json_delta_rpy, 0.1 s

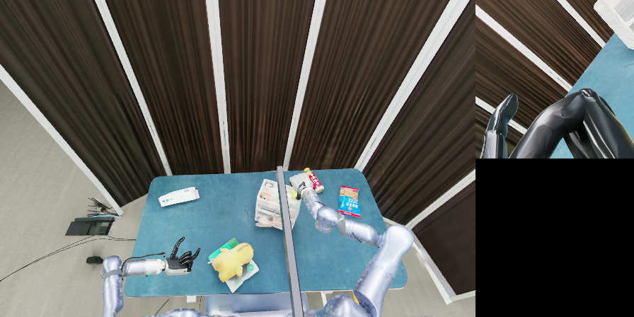R 525 -202 307, 5 24 -97, 98 18 10, 55, tips -19 88 122, -31 133 139, -33 83 83, -47 78 71, -63 78 62. L 317 281 255, 93 -38 -2, -27 -61 -74, 84, tips 18 76 132, 28 145 138, 35 82 82, 45 77 65, 61 80 55. Camera -57 69 1289, 63 -1 -78, -4 -100 -3

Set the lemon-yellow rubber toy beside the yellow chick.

{"right": {"position": {"x": 4.6, "y": -3.3, "z": -0.8}, "rotation": {"roll": 0.3, "pitch": 0.0, "yaw": -0.3}, "grip": 0.56}, "left": {"grip": 0.85}}
